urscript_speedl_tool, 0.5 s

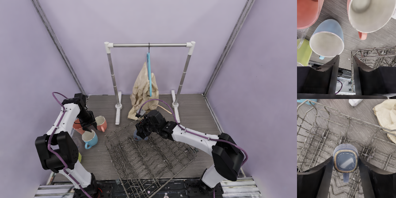R -49 699 378, -73 57 37, 53 14 83, 54. L -354 703 392, 0 99 13, 86 -7 51, 31. Camera 851, 0 73 68, 100 0 0

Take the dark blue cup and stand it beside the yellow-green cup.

speedl(in_tool([0.004, -0.007, -0.043, 0.09, 0.26, 0.66]), a=5) # right
rq_move(216) # right
speedl(in_tool([-0.073, 0.109, -0.052, -0.64, -0.16, 0.07]), a=5) # left
rq_move(164) # left
